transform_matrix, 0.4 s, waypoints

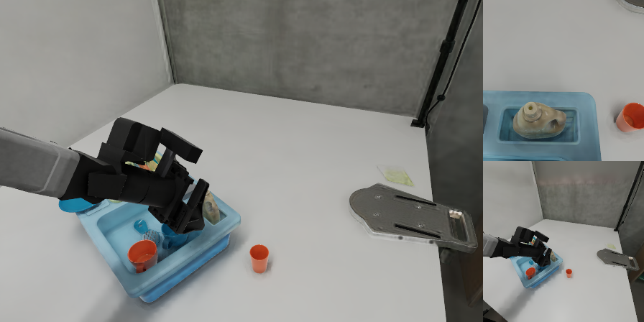R 521 -96 138, 68 -29 -68, -39 -92 0, 65. Camera 192 -371 565, 74 35 -58, 40 -92 -4
matrix: 0.625 -0.388 0.677 0.521 -0.261 -0.922 -0.287 -0.096 0.736 0.003 -0.677 0.138; gripper: 0.065

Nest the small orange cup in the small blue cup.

matrix: 0.761 -0.051 0.647 0.512 -0.042 -0.999 -0.029 -0.227 0.648 -0.005 -0.762 0.097
